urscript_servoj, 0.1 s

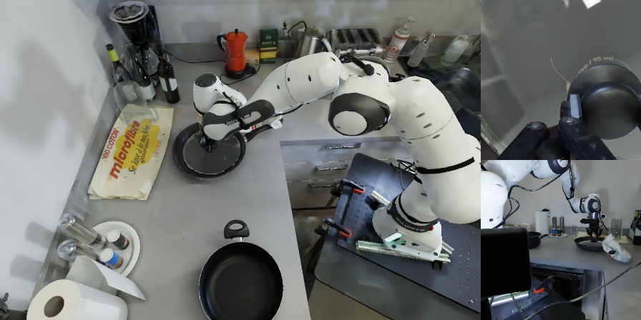R joints 2 48 -1 -81 -2 134 2, 746 11 73, 6 -2 -100, -1 100 -2, 46. Camera 319 554 921, 27 -51 -82, -89 -47 0
servoj([0.0310, 0.8407, -0.0176, -1.4168, -0.0319, 2.3409, 0.0303])
rq_move(121)

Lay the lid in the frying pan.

servoj([0.0235, 0.8825, -0.0067, -1.3792, -0.0169, 2.3506, 0.0285])
rq_move(236)
